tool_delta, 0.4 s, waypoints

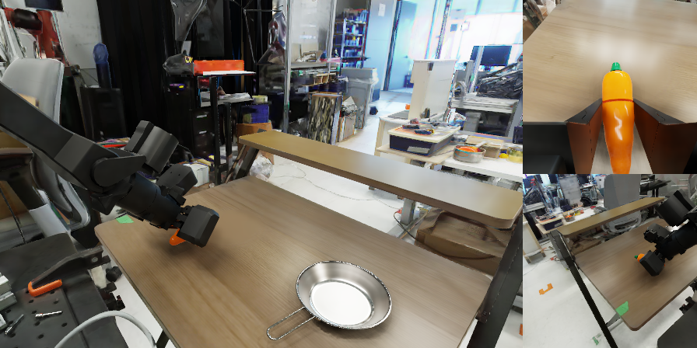R -134 317 508, 38 73 57, 83 -1 -55, 30. Camera 349, 0 37 93, 100 0 0

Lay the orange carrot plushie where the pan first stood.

R489501511501501499497
